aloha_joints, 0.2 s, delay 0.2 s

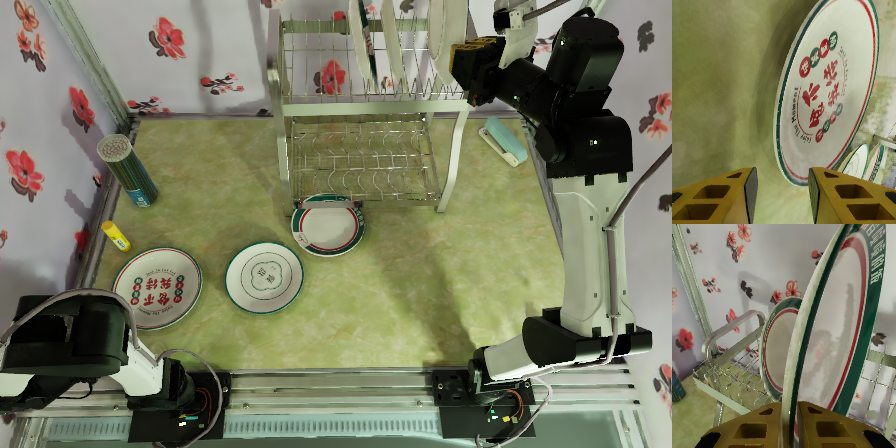R joints 6 84 119 -44 -28 -2, 369 -188 530, 81 56 -15, 56 -82 -4, 6. L joints 95 85 38 -69 42 37, 98 435 61, 70 -26 -67, 63 -23 74, 29. Camera -171 0 951, 51 -1 -86, -1 -100 1
[1.659, 1.490, 0.657, -1.203, 0.727, 0.648, 0.31, 0.101, 1.472, 2.075, -0.771, -0.488, -0.039, 0.07]

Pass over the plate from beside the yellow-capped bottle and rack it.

[1.662, 1.492, 0.656, -1.206, 0.727, 0.651, 0.32, 0.066, 1.648, 2.138, -0.587, -0.532, -0.036, 0.00]
